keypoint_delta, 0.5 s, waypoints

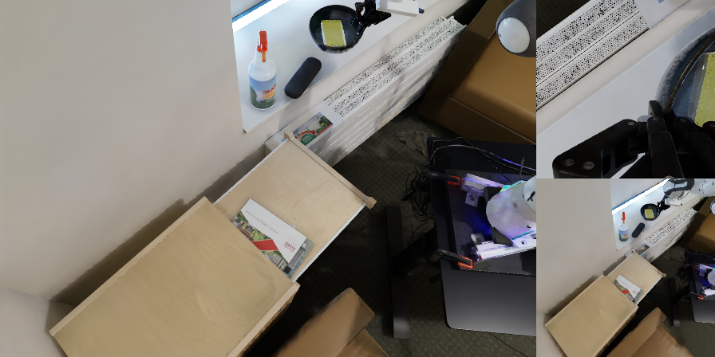R 320 880 984, -28 96 0, -96 -28 -8, 7. Camera 1050, 1 90 43, 100 -1 0

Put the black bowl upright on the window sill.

R501546558485496496499499498
